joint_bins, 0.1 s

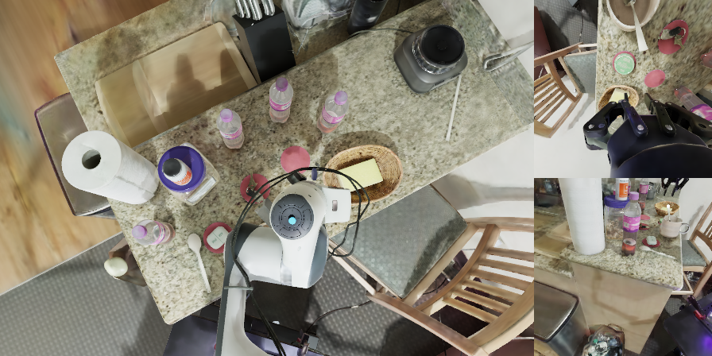R joints 21 1 -18 -115 -12 132 41, 631 -2 164, 28 -16 -95, 54 84 2, 39. Camera 487 80 1079, 16 5 -99, 28 -96 0

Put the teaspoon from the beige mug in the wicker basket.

129 118 132 118 119 132 132 117
